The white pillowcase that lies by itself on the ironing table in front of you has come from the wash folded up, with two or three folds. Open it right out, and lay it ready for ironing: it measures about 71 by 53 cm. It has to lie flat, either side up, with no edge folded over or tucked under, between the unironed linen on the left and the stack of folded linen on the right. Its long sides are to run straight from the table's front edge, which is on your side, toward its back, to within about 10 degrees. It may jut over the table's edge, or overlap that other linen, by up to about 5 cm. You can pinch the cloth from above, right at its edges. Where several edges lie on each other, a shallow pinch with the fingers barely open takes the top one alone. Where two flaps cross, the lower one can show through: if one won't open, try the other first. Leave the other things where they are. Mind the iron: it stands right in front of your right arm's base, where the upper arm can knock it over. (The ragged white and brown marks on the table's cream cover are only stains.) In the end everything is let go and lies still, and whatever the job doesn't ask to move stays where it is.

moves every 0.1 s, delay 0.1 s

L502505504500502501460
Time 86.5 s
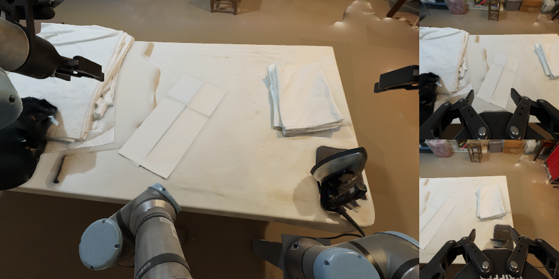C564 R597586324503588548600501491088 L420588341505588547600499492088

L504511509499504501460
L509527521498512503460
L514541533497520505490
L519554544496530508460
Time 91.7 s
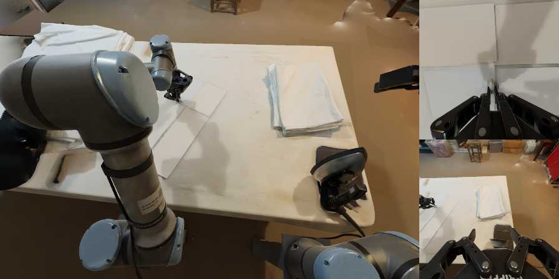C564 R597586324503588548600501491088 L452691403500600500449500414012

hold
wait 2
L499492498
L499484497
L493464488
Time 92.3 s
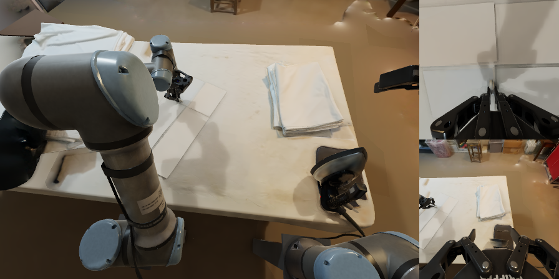C564 R597586324503588548600501491088 L452691403500600500449500414012

L487445480
L481427471
L477414465
L489409484502500499491
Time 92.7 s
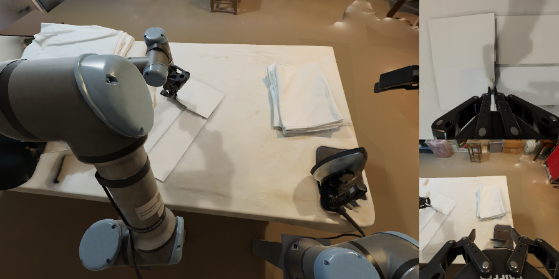C564 R597586324503588548600501491088 L450679399500600500449500414010

L502408505504500499491
L519417533507500499491
L532426555510500499491
L543442572512500499491
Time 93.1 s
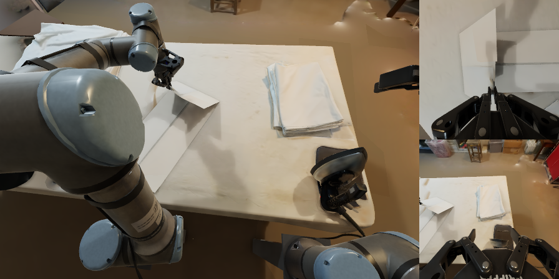C564 R597586324503588548600501491088 L449659399500600503449502414010

L550457583513499499491
L549475592513496498491
L546488598514494497491
L535503603513489496491
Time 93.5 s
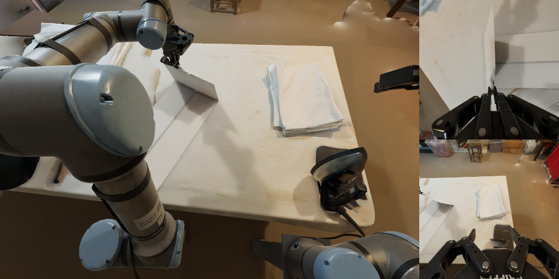C564 R597586324503588548600501491088 L460647418501599513450512414009

L524514605513485496491
L510525605511482495492
L498533604510480494492
L486543599508479493491
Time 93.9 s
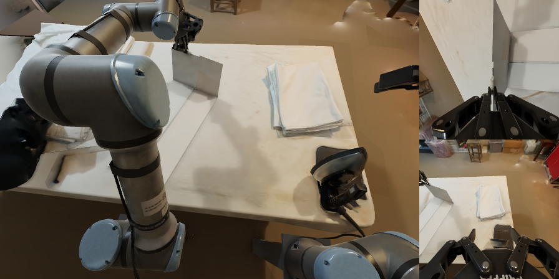C564 R597586324503588548600501491088 L467650443502597523460522411009

L476550595506478493492
L469560587504479493492
L464568579503480494492
L468577565502484495491
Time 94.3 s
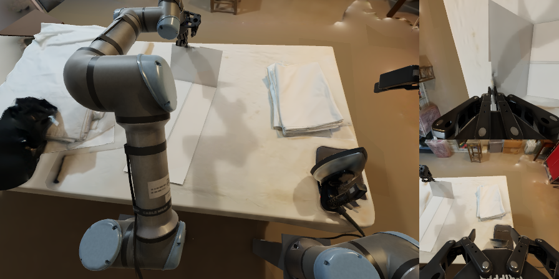C564 R597586324503588548600501491088 L462662466503596529477529407009

L473584552501487496491
L482577535500491497491
L489567523500495498491
L493547513500497499515
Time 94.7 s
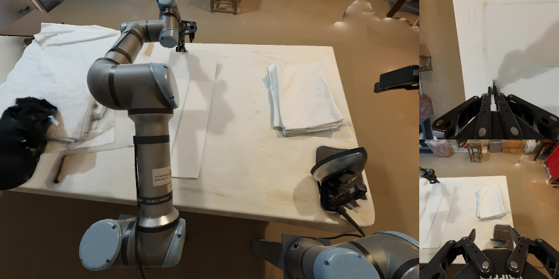C564 R597586324503588548600501491088 L456681479503595530489531405009

L496530507500499500515
L497517503500499500515
L498508502500499500515
L498503501500499500509
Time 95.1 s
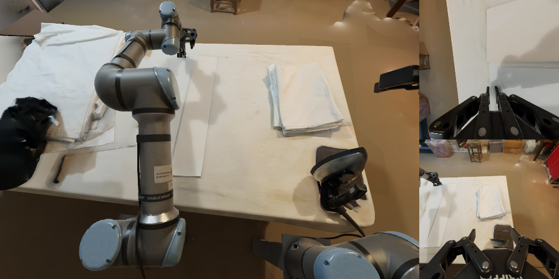C564 R597586324503588548600501491088 L455690481503595530490530405020

L498501501
L498501501
L498500501
hold
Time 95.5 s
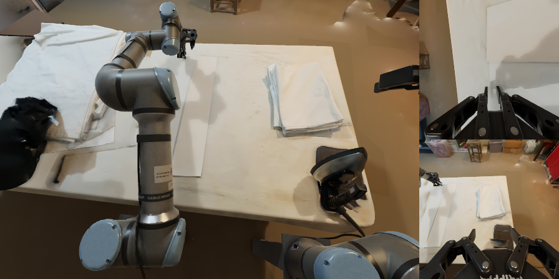C564 R597586324503588548600501491088 L455690481503595530491531405024

hold
hold
hold
L501493498500500500492
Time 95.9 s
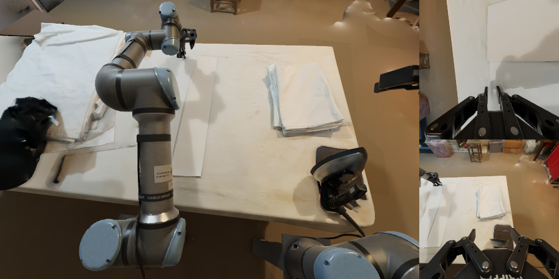C564 R597586324503588548600501491088 L455690481503595530491531405024

L501485497500500500492
L503472480499494499492
L505460463498488498490
L507458440496476496500
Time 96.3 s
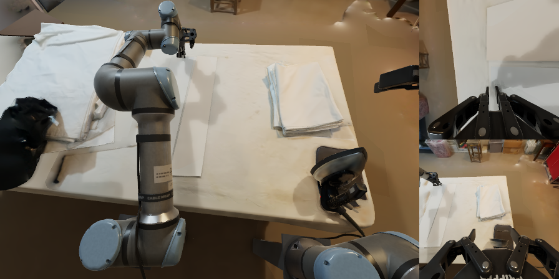C564 R597586324503588548600501491088 L454688480503595530493530405017

L510462422495466495500
L510470413493458494500
L510478409493453494500
L510484410492451494500
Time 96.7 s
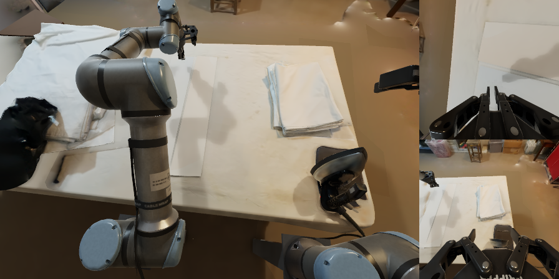C564 R597586324503588548600501491088 L456680463499597525518525405015

L509488412492450494500
L509491414492449493500
L509493415492449493500
L510495415492448493500
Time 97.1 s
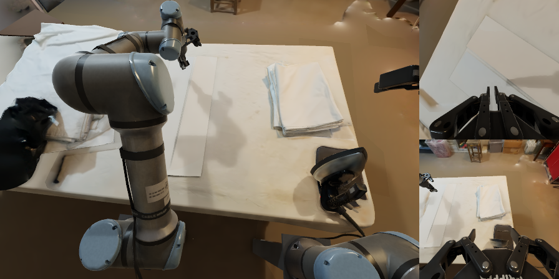C564 R597586324503588548600501491088 L458677442496598517557517419015

L510496414491448493500
L510498409491448493500
L511499404491448493500
L511503403492453494500
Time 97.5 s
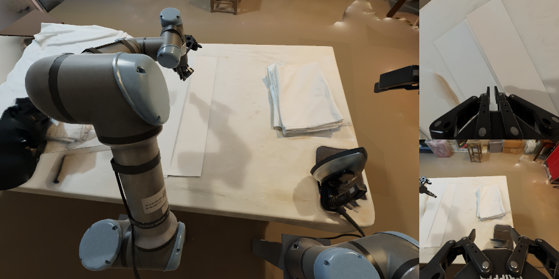C564 R597586324503588548600501491088 L460677421496600508587507451015

L512507403493458494500
L510512422495470496500
L508516442497481497500
L506513464499490499500
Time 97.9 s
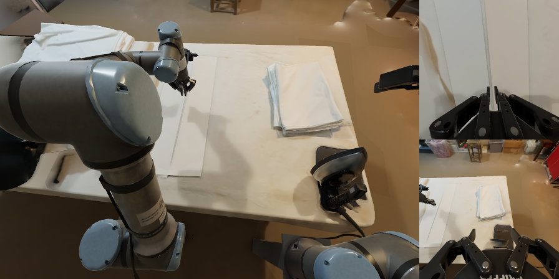C564 R597586324503588548600501491088 L462679399499600500599501484015

L504509480500495499500
L503504490
L502501495
L502499498
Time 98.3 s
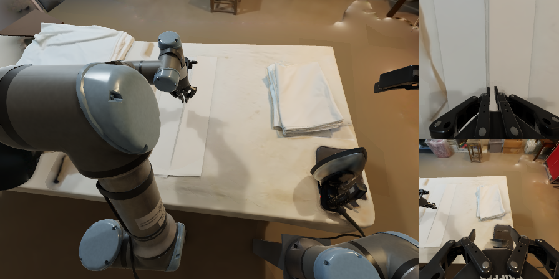C564 R597586324503588548600501491088 L463682393500600499600500490015

L502498499
L502498500
L501498500
hold
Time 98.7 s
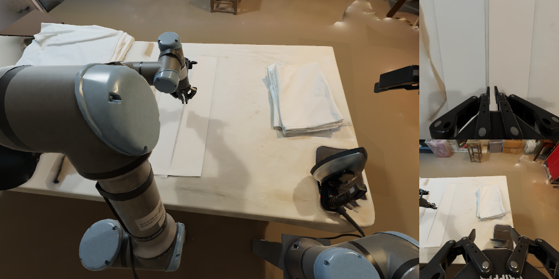C564 R597586324503588548600501491088 L463682392500600500600500491015

hold
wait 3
L498506500500501500500
L496511501500502500500
L496520501500503500500
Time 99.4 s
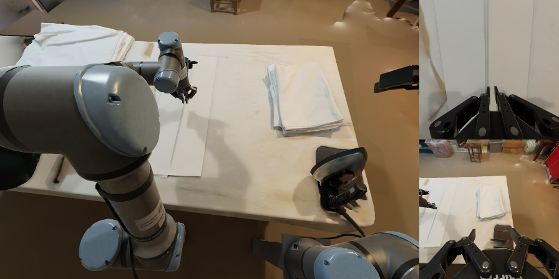C564 R597586324503588548600501491088 L464681392500600500600500490015

L495529500499504500500
L496530500499503500500
L497528500
L498521500
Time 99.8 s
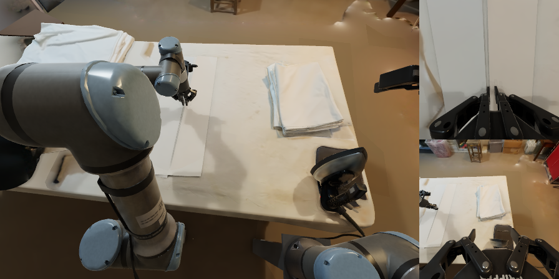C564 R597586324503588548600501491088 L463687393500600500599500487015

L499514500
L499509500500500500486
L499506499500500500486
L499504499500500500486
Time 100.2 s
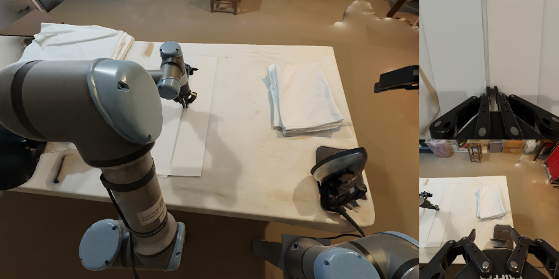C564 R597586324503588548600501491088 L463690393500600500599500486015

L500502499
L500500499500500500491
L500500499500500500491
L500499499500500500491
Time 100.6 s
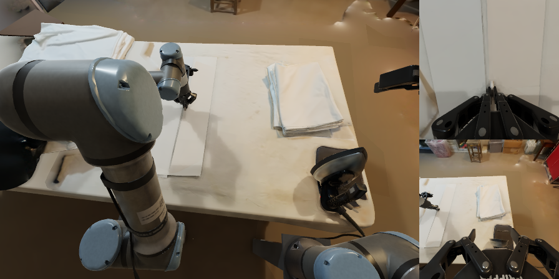C564 R597586324503588548600501491088 L462691393500600500599500486009

hold
hold
hold
hold
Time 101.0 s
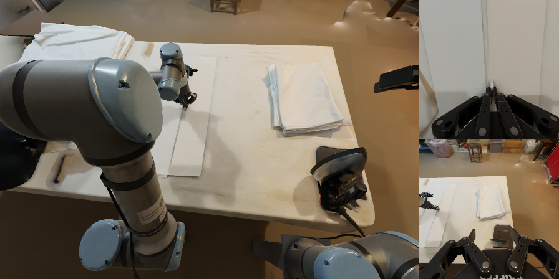C564 R597586324503588548600501491088 L462691393500600500599500487009

hold
hold
hold
hold
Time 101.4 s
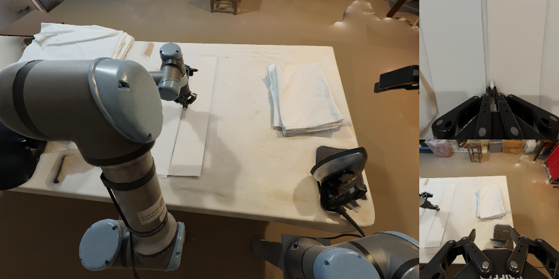C564 R597586324503588548600501491088 L462691393500600500599500487009

L500492500
L501485500
L506465500
L511445500
L525429499
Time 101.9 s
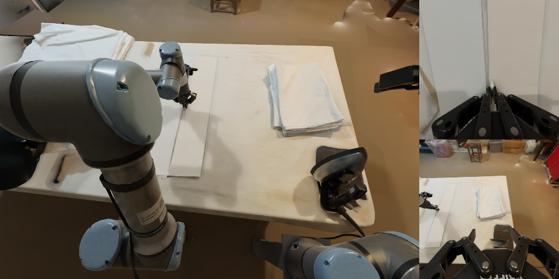C564 R597586324503588548600501491088 L463689392500600499599499487009

L537418497
L554420494
L567424492
L580439489
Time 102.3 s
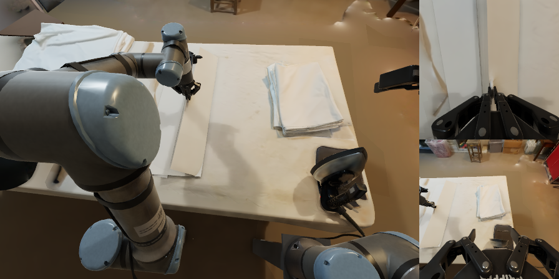C564 R597586324503588548600501491088 L470672392500600499599500487009

L589452488
L596471487501499500491
L600486487
L600506487500498500491
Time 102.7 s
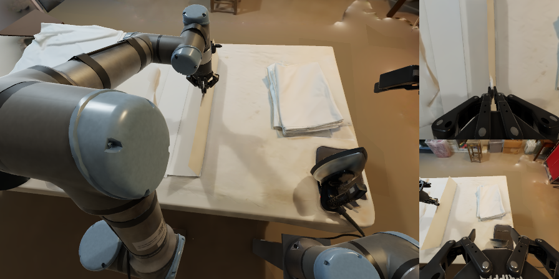C564 R597586324503588548600501491088 L491660389500600500599500487009

L599521488500497500491
L592539490500497500491
L585553492500497500492
L569566495
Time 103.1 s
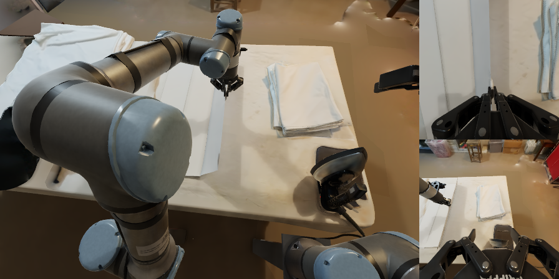C564 R597586324503588548600501491088 L514665387500600499599500489009

L555574496
L538568497
L524559498
L514541499501499500516
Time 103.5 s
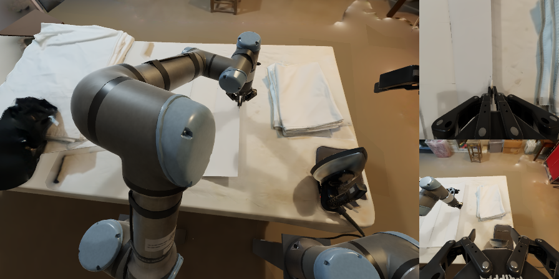C564 R597586324503588548600501491088 L528682386500600499600500490009

L507526499500500500516
L504513499500500500516
L502505499500500500516
L502501499500500500508
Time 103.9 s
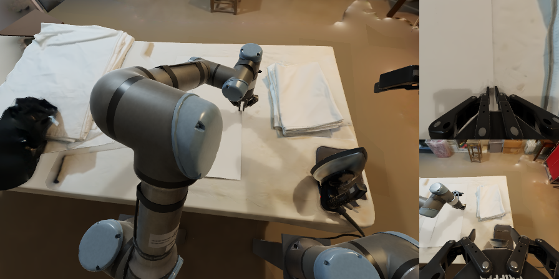C564 R597586324503588548600501491088 L530690386500600500600500491021

hold
hold
hold
hold
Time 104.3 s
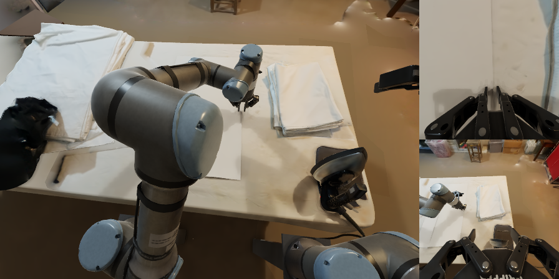C564 R597586324503588548600501491088 L531690386500600500600500491025

hold
L499491501
L497484501
L480469503
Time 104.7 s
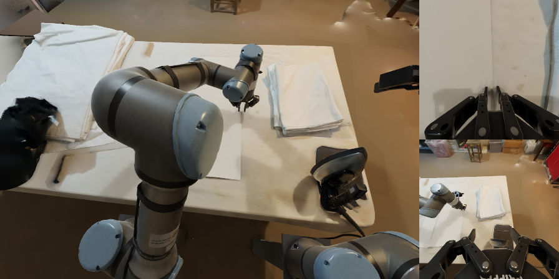C564 R597586324503588548600501491088 L531690385500600499600500491025

L464457505
L437458508
L415463509
L399473510
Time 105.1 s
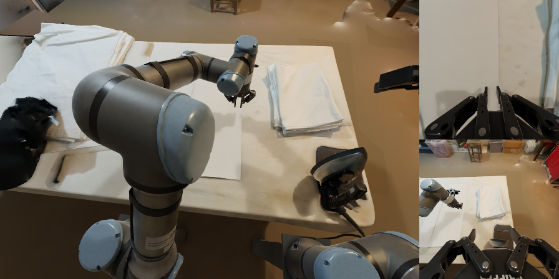C564 R597586324503588548600501491088 L523682387500600500600500491025

L389481511
L385489511
L383494512
L387502511
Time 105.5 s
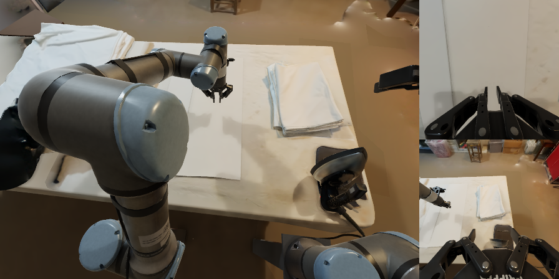C564 R597586324503588548600501491088 L498676389500600499600500491025

L392507510
L416514507
L438518505
L462515503
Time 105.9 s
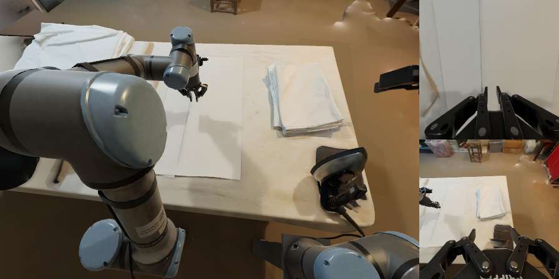C564 R597586324503588548600501491088 L473678392500600499600500491025

L478511502
L488508501
L494505500
L497503500
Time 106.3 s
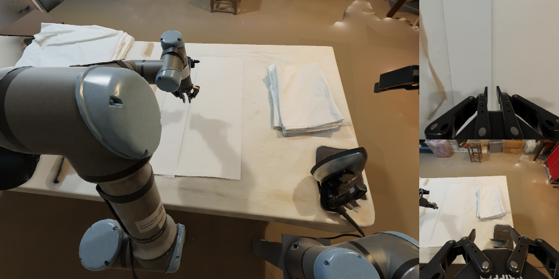C564 R597586324503588548600501491088 L466680392500600500600500491025

hold
hold
L502499500
L502499500
